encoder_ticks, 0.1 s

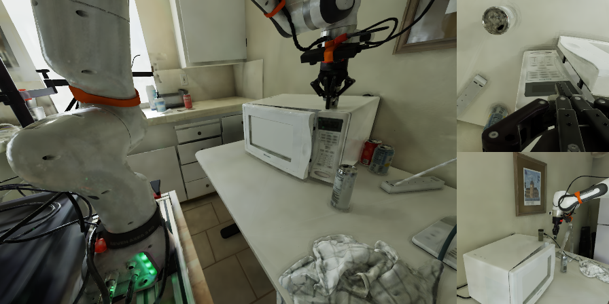R joints -24 15 28 -97 -7 115 -12, 653 16 340, 7 1 -100, -30 95 -1, 0. Camera 96 -384 469, 35 84 -42, 90 -42 -9
1780,2220,2363,945,1967,3361,1909,0

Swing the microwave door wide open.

1844,2265,2371,1014,1941,3311,1980,0
